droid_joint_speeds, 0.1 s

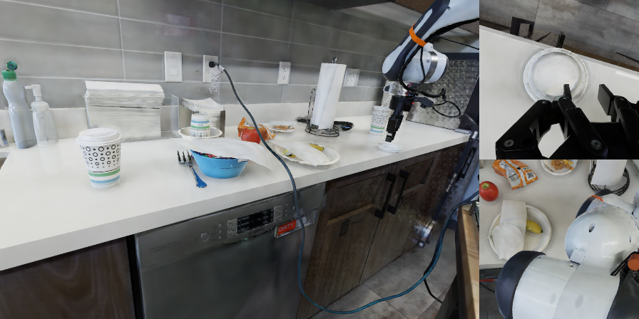R joints -11 16 -37 -129 16 142 -57, 364 -406 57, 2 -2 -100, 6 100 -2, 40. Camera 253 732 291, 56 -74 -36, -78 -62 7

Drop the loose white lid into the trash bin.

[0.01, -0.03, 0.00, -0.05, 0.02, 0.07, -0.02, 0.54]
